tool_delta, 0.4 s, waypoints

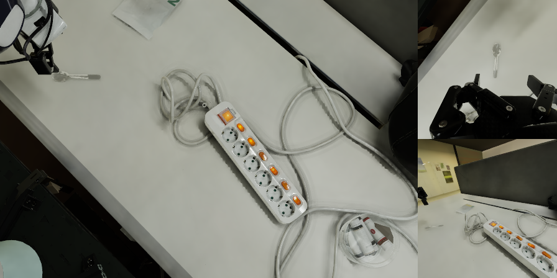R -335 900 438, 0 100 -1, 1 1 100, 88. Camera 1039, 0 97 26, 100 0 0

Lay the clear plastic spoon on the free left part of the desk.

R500500498499500500499
